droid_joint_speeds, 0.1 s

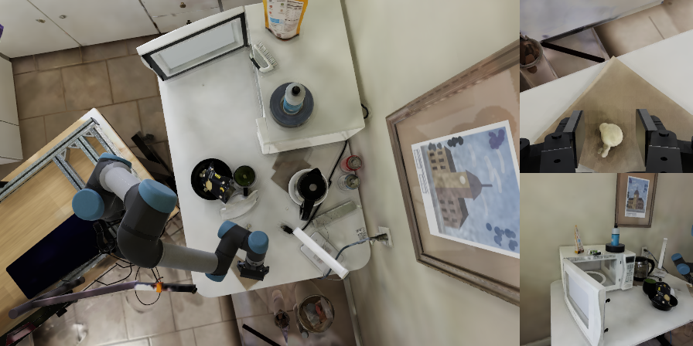R joints -219 -47 98 -152 -126 71, 518 -430 49, -25 -57 -79, -92 40 0, 35. Camera 629 -106 1525, 1 6 -100, 97 -22 0

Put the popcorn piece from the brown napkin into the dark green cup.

[-0.02, 0.10, 0.00, -0.11, 0.00, -0.02, 0.59]
